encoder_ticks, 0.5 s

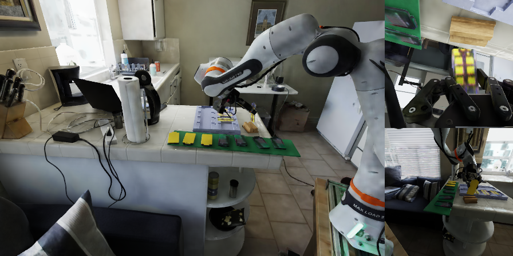R joints 7 30 -17 -89 -28 76 126, 478 -214 104, -68 -45 -57, 64 -75 -17, 48. Camera 225 698 460, 50 -74 -45, -83 -56 1
2128,2390,1851,1035,1731,2909,3479,48

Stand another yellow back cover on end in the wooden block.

2135,2395,1850,1031,1713,2922,3495,8
